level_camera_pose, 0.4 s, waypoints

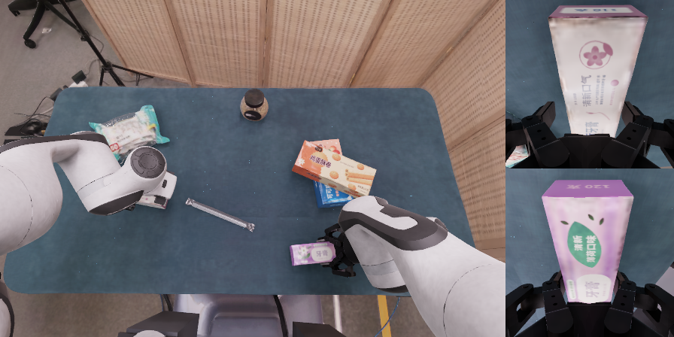R 208 804 46, -47 88 -4, 9 1 -100, 52. L -359 801 232, -45 89 8, -19 -1 -98, 78. Camera 838, 0 94 35, 100 0 0
R552701262453588496509501400052 L410700308455589508481499402078

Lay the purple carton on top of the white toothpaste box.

R552701262453588494511499401030 L410676308453588508482500402078
